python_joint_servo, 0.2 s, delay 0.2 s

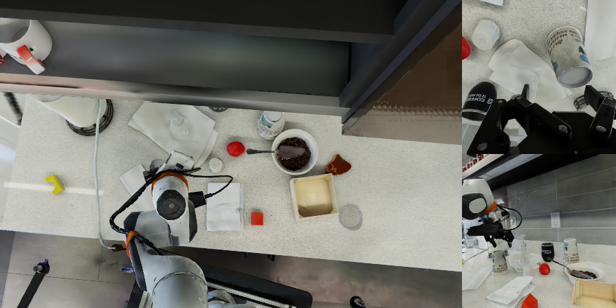R joints 28 -16 9 -161 15 174 -11, 403 268 143, 39 26 -88, -55 83 0, 88. Camera 232 20 1462, 19 5 -98, 27 -96 0
arm.servo_j([0.483, -0.277, 0.154, -2.807, 0.255, 3.030, -0.200])
arm.gripper.move(0.088)

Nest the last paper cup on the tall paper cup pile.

arm.servo_j([0.514, -0.274, 0.182, -2.816, 0.261, 3.055, -0.198])
